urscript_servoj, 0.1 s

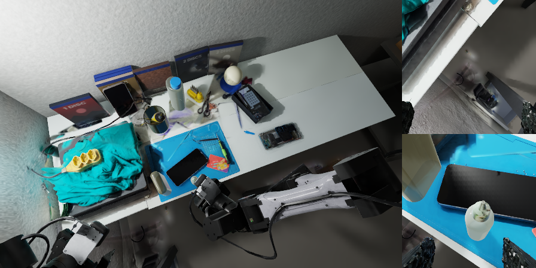R joints 76 88 38 -8 41 48, 186 -28 68, 74 23 -63, 28 -96 -2, 57. L joints 5 71 69 -81 18 68, 212 275 190, 14 -30 -94, -91 -42 0, 88. Camera 147 -1 768, 27 -19 -94, -56 -83 1
servoj([1.3328, 1.5278, 0.6632, -0.1420, 0.7140, 0.8333]) # right
rq_move(100) # right
servoj([0.0809, 1.2364, 1.2088, -1.4128, 0.3213, 1.1829]) # left
rq_move(16) # left

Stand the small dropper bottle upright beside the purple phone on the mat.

servoj([1.4008, 1.2724, 0.7382, -0.5772, 0.7601, 0.9441]) # right
rq_move(98) # right
rq_move(17) # left
